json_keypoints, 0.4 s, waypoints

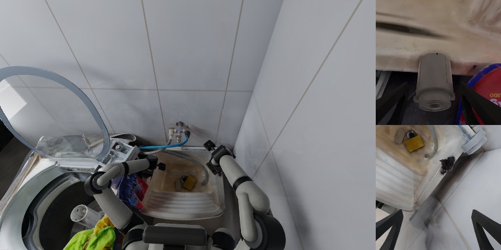R 361 -182 303, 32 -2 -95, 60 -77 22, 89. L 423 259 48, -4 32 -95, -99 -12 0, 63. Camera -91 -49 1108, 66 4 -75, 4 -100 -1
{"right": {"points": [323.0, -179.7, 416.3, 328.1, -139.8, 290.7, 394.0, -223.8, 314.3]}, "left": {"points": [427.4, 220.5, 161.2, 381.7, 253.7, 47.5, 464.5, 263.6, 47.6]}}

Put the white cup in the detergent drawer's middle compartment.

{"left": {"points": [427.3, 221.6, 162.3, 381.1, 254.0, 48.4, 464.6, 263.7, 48.3]}}
